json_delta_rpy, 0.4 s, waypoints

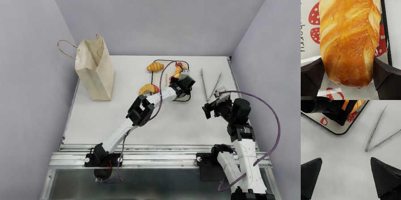R 248 -267 201, 85 34 -40, 44 -88 19, 87. L 461 -150 28, 77 -14 -62, -17 -99 2, 76. Camera -168 64 963, 50 -1 -87, -1 -100 1

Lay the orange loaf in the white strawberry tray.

{"right": {"position": {"x": 0.1, "y": 0.0, "z": 0.1}}, "left": {"position": {"x": 5.2, "y": 8.9, "z": -4.7}, "rotation": {"roll": 1.7, "pitch": -2.1, "yaw": 2.5}, "grip": 0.41}}
